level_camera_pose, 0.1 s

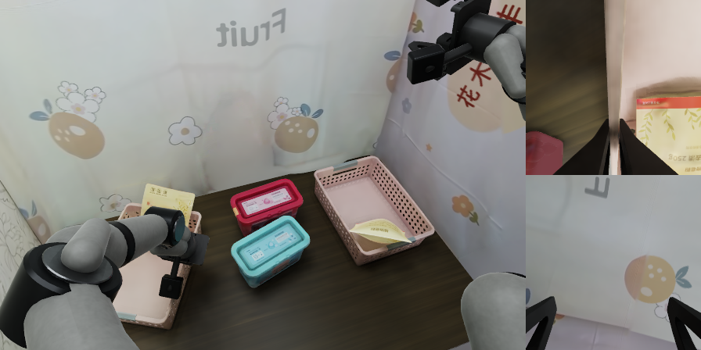R 245 243 547, -52 13 85, -26 -97 -1, 89. L -180 750 416, -7 95 32, -98 -12 15, 7. Camera 831, 0 75 67, 100 0 0
R561561387448513585474403499089 L455688354493595532402488515007

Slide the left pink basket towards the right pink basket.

R561561387448513585474403499090 L458688357491595531401488508000
